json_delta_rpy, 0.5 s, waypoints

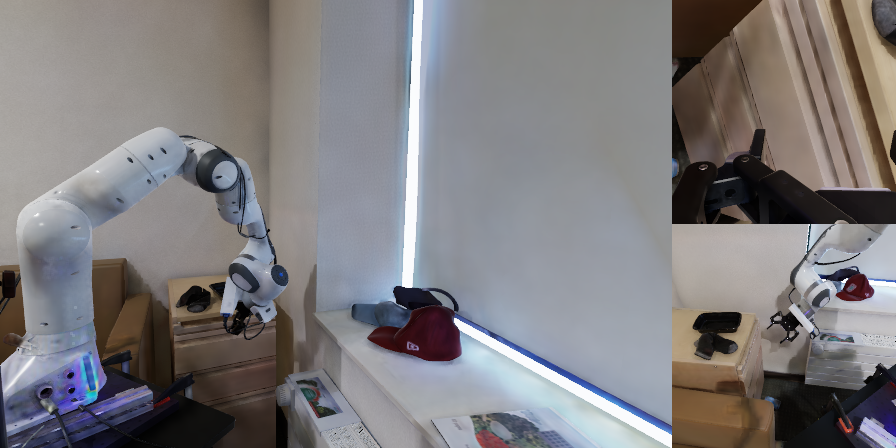R 592 111 4, 17 75 -64, 66 39 64, 90. Camera -378 -812 530, 88 46 -13, 47 -88 3

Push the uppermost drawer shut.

{"done": true}
